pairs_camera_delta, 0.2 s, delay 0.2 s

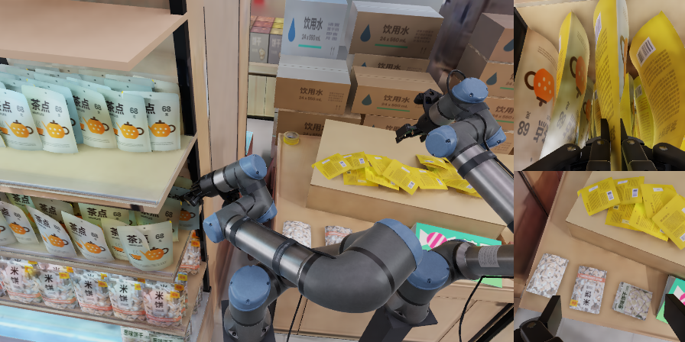R 537 -108 1160, -13 35 93, 99 -5 15, 87. L -244 87 1095, -78 33 53, -24 62 -75, 7. Camera 1165, 5 -77 -64

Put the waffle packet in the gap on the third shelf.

L: position x=-24 y=-4 z=+4 rotation rx=+0.1 ry=+0.0 rz=+0.1 grip=-1
